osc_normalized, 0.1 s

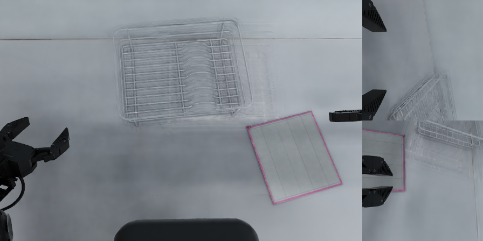R 382 -485 106, 25 38 -89, 24 -91 -33, 22. L 369 333 120, 77 -23 -59, -28 -96 1, 108. Camera 150 6 854, 29 -4 -96, -2 -100 4

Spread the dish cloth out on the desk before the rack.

[-0.011, -0.015, -0.015, -0.003, 0.015, 0.003, 0.59, 0.000, 0.000, 0.000, 0.000, 0.000, 0.000, -1.00]
